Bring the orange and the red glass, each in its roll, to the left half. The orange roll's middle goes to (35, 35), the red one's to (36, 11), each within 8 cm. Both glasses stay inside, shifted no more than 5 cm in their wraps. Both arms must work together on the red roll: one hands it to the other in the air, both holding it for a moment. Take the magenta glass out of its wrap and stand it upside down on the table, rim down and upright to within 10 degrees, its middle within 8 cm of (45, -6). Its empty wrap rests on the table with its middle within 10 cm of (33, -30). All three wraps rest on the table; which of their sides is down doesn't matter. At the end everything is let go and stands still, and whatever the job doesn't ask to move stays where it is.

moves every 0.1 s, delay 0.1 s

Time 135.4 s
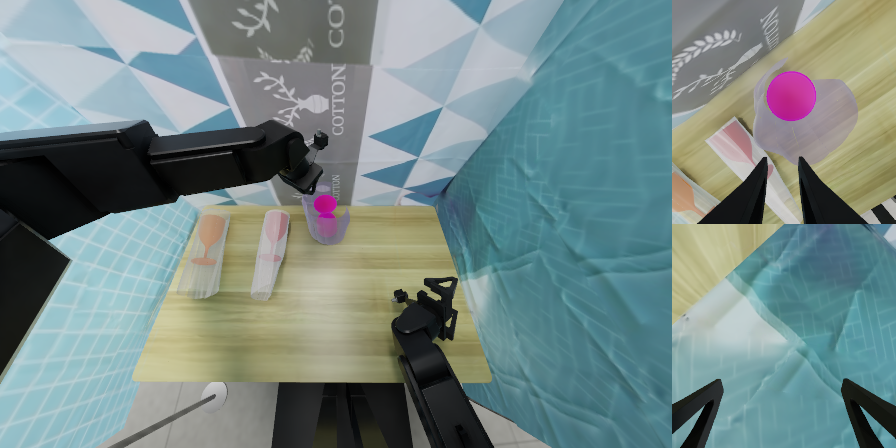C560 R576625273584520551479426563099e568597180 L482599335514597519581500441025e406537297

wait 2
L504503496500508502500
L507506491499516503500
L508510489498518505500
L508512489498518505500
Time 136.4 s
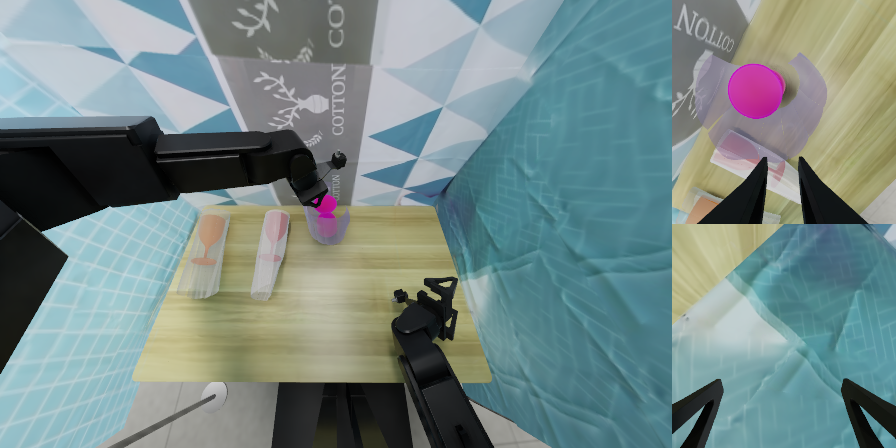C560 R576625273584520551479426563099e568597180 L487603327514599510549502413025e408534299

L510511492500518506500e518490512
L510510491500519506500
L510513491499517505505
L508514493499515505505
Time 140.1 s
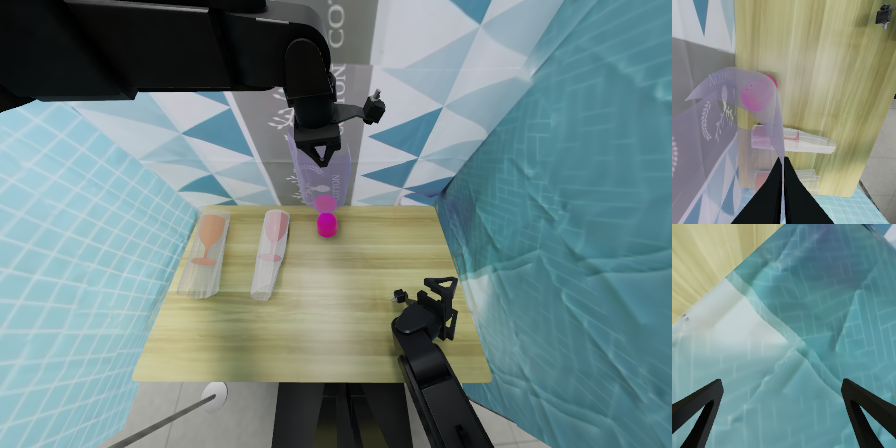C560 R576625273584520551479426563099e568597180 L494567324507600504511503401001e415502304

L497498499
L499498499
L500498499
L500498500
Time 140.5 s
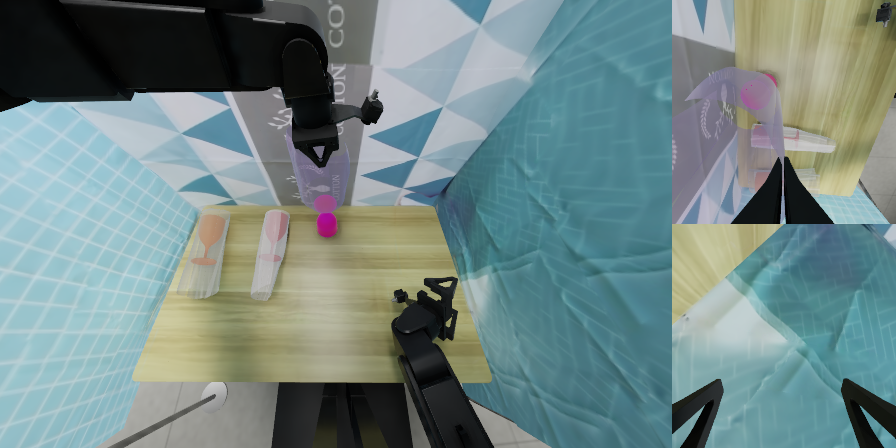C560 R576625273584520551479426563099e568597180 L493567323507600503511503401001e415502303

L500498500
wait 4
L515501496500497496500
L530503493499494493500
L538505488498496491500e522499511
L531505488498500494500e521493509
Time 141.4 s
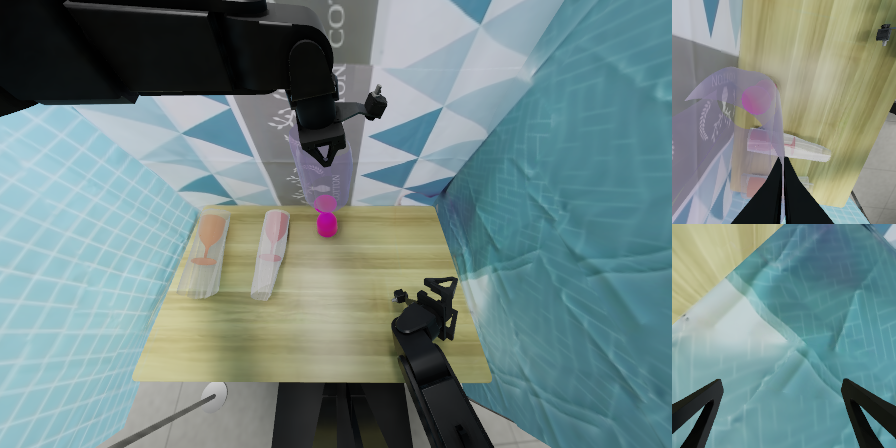C560 R576625273584520551479426563099e568597180 L498567323513599504519502402001e416503304

L524507489499499497500
L531505492500495493500
L537509487499496491500
L537519482497498492500
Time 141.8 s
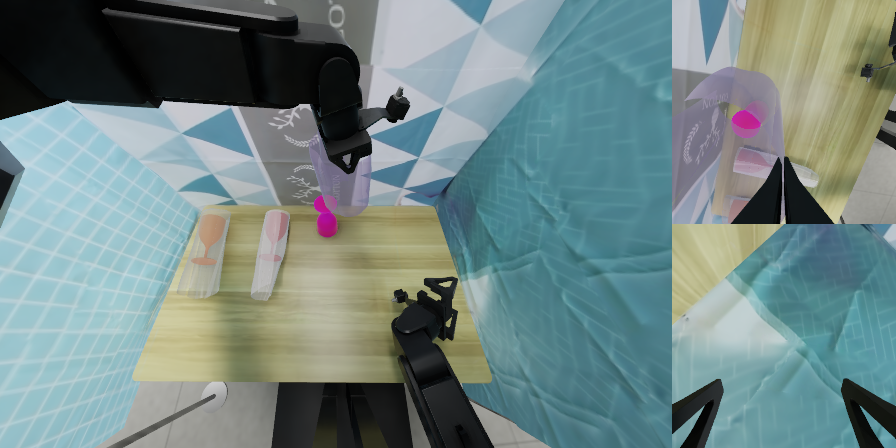C560 R576625273584520551479426563099e568597180 L509569321522597505526499404001e423504307

L531524483497498492500
L528526485498497492500
L525529484498497493500
L524530484498497494500
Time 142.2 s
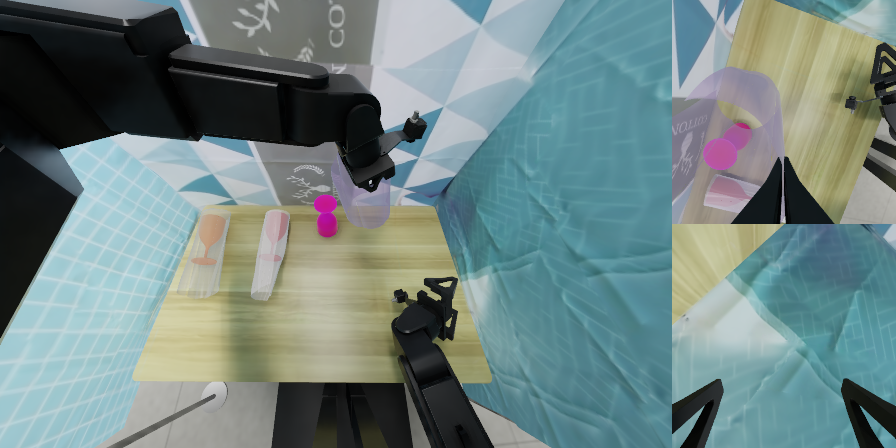C560 R576625273584520551479426563099e568597180 L521578316533594505532494406001e429514311

L522533483498497494500
L516523487498499496500
L515523486497499497500
L520525490499497494500
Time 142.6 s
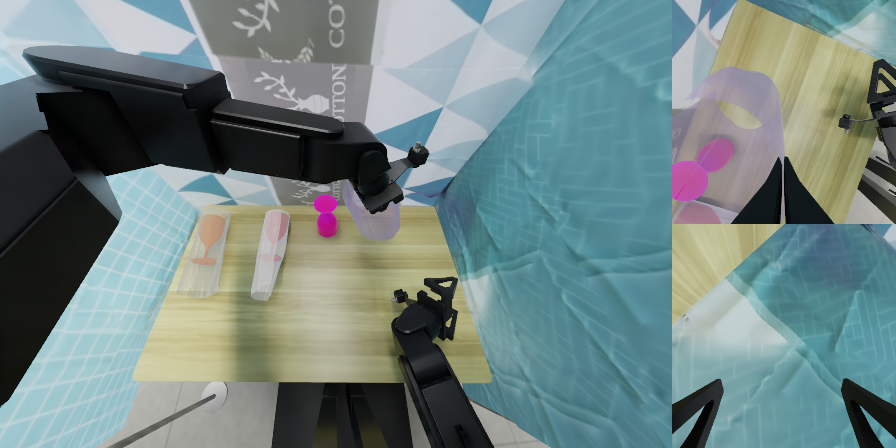C560 R576625273584520551479426563099e568597180 L528588312540591506536490407001e434526312

L523533485498497494500e515543497
L515526487498498497500e511533497
L516523491497497496500
L520522496500495494500
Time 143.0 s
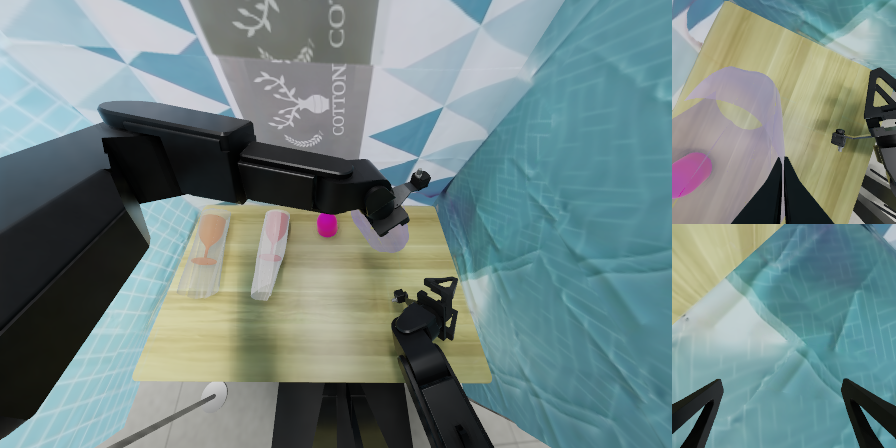C560 R576625273584520551479426563099e568597180 L534598307547588505538486409001e438538311

L523532491498495494500
L516526487497498496500
L513525494499497495500
L515528496500495492500
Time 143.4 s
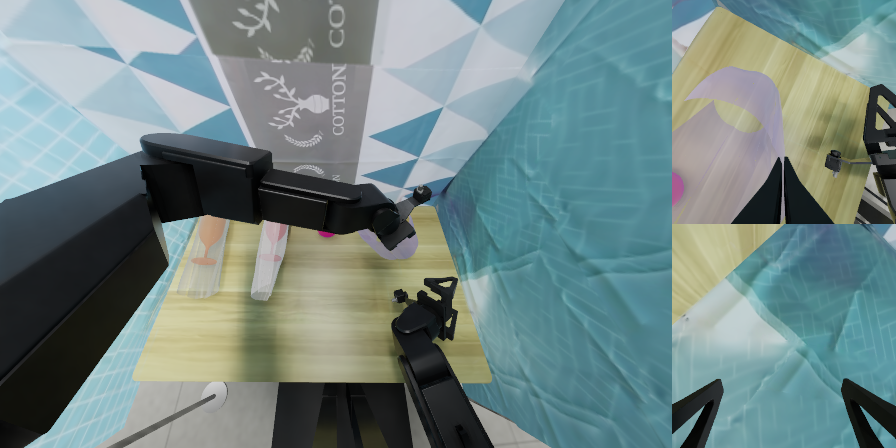C560 R576625273584520551479426563099e568597180 L541607304554584507541481411001e441549308

L513532492497495494500e505538484
L506532491497497490500e493539480
L501529497499496484500
L488533502499494484500
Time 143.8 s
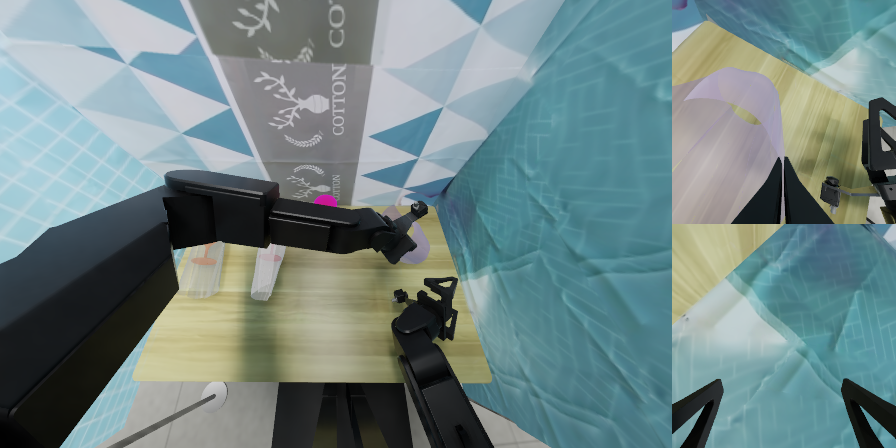C560 R576625273584520551479426563099e568597180 L547616299568573508539473412001e440561303

L480537506499494485500
L479539506499494485500
L480541506499495486500
L483533506499496493500
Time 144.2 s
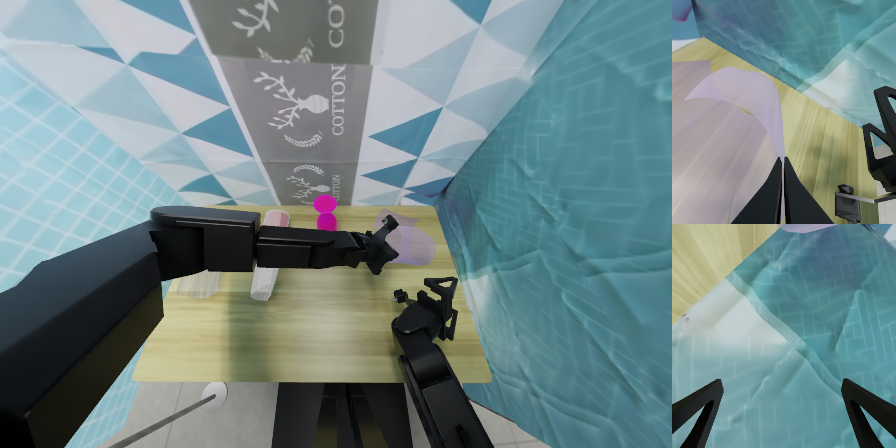C560 R576625273584520551479426563099e568597180 L542628298587548511533461414001e431572292

L482534507499496495500e493516482
L484533504500498489500e495518481
L480540504498496492500
L480541506500496497500
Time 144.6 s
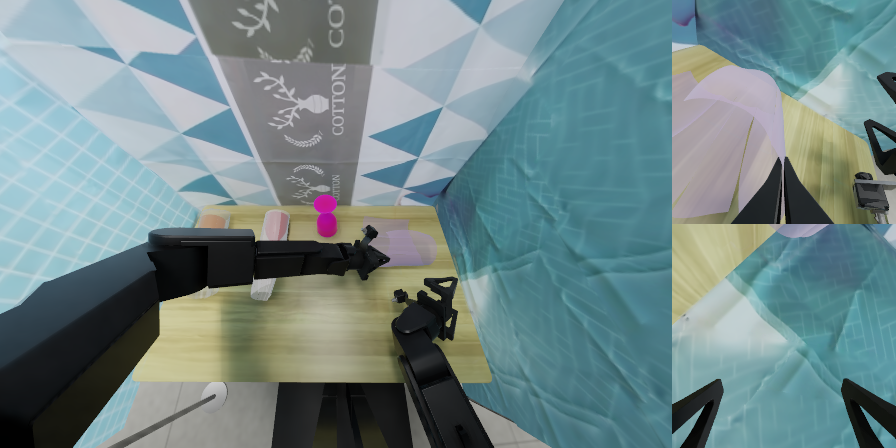C560 R576625273584520551479426563099e568597180 L539635298593535512528456415001e428578286

L485533506501498496500
L491526503500498499539
L494520502500498503539
L502506498500500501526
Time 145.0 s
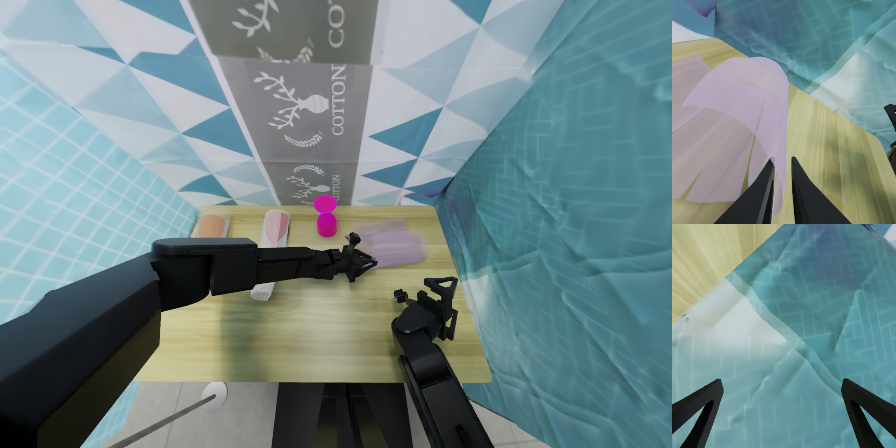C560 R576625273584520551479426563099e568597180 L532645301594530516529455415023e428581283

L504502498500501500507
L505501497
L504502498
L503501498
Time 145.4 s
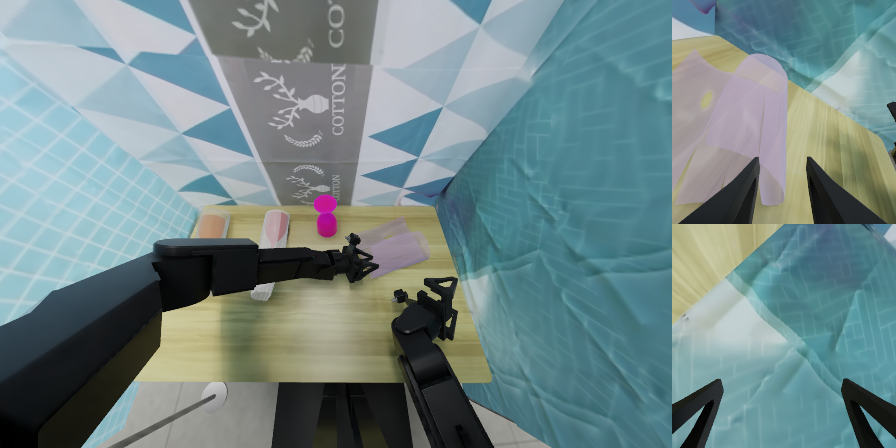C560 R576625273584520551479426563099e568597180 L533646300594530516529455415039e428581283

L487496497
L473489495
L467484494
L476488498
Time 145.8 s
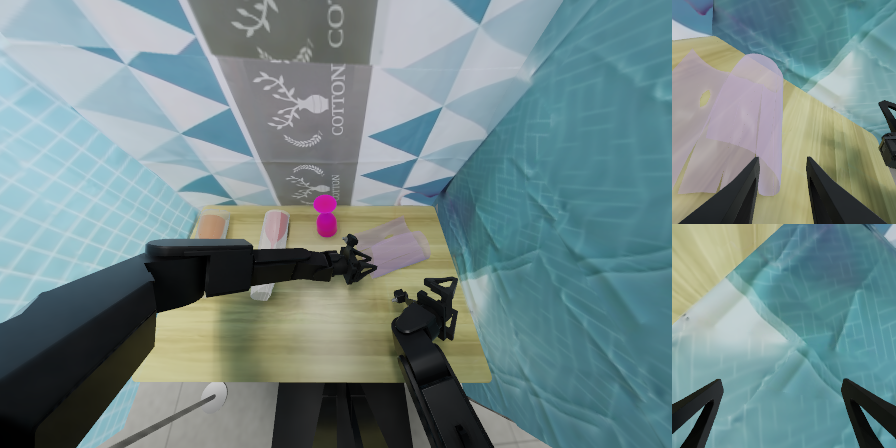C560 R576625273584520551479426563099e568597180 L528644299594530515528455415039e425580282

L492468499e476490494
L499447499e472485495
L504449500501500495500
L499476500501500497500
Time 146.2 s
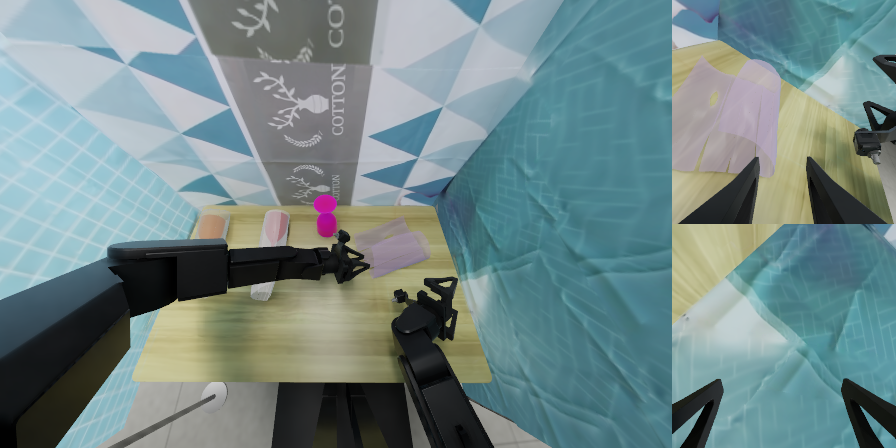C560 R576625273584520551479426563099e568597180 L524634297594532515528455415039e415577280

L499493503
L499495503
L498496503
L498497504
L498497503
L498497503
L499497503
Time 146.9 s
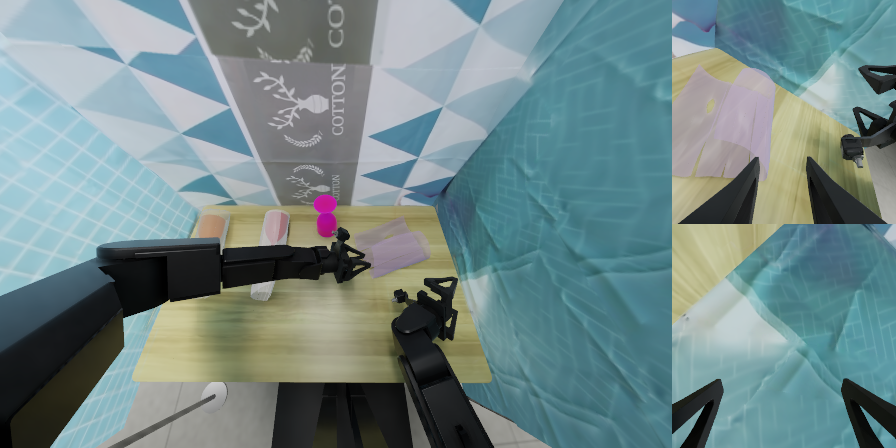C560 R576625273584520551479426563099e568597180 L523631297594531515528455415039e413576279

L500497502
L501497500
hold
hold
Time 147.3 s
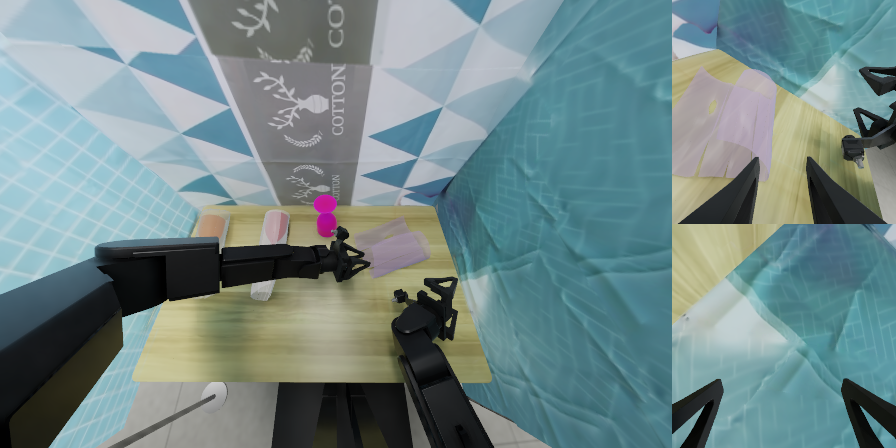C560 R576625273584520551479426563099e568597180 L523631297594531515528456415039e413575280

hold
hold
hold
hold
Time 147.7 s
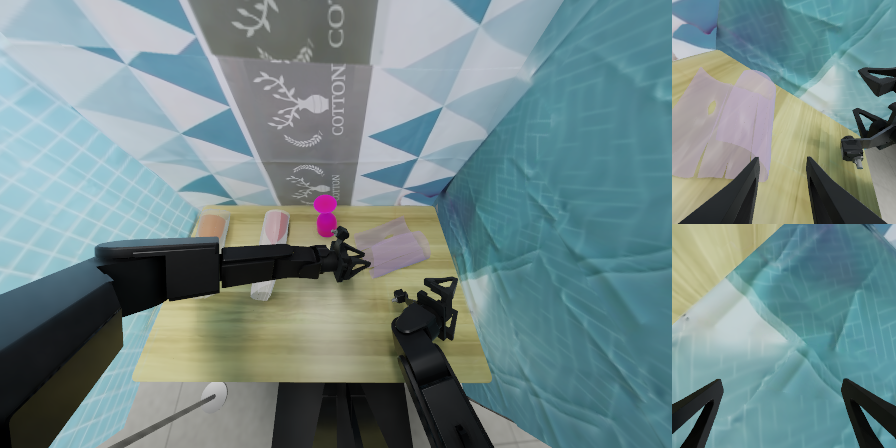C560 R576625273584520551479426563099e568597180 L523631297594531515528456415039e413575280

hold
hold
hold
hold
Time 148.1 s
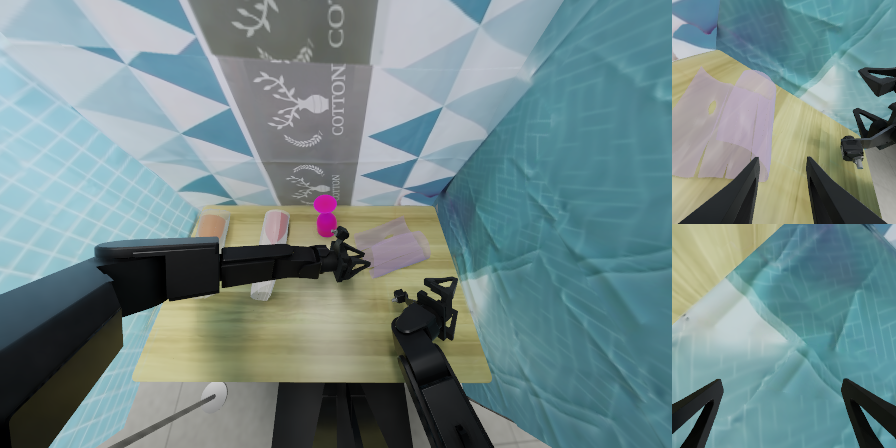C560 R576625273584520551479426563099e568597180 L523631298594531515528456415039e413575280

hold
hold
hold
hold
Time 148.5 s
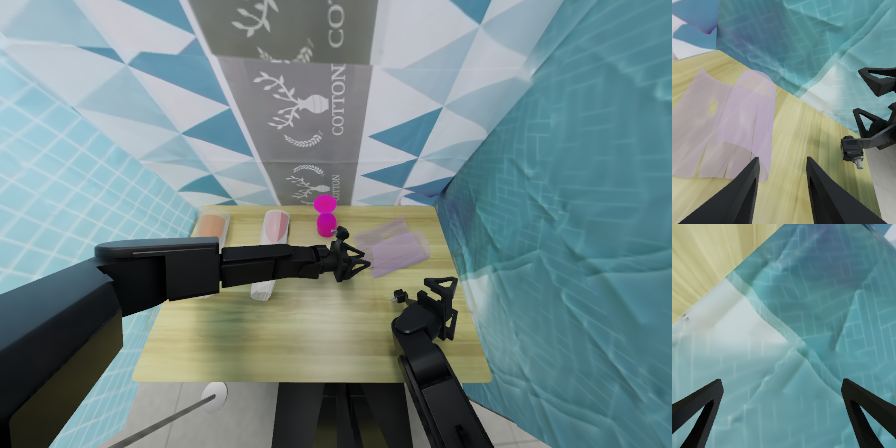C560 R576625273584520551479426563099e568597180 L523631297594531515528456415039e413575280

done
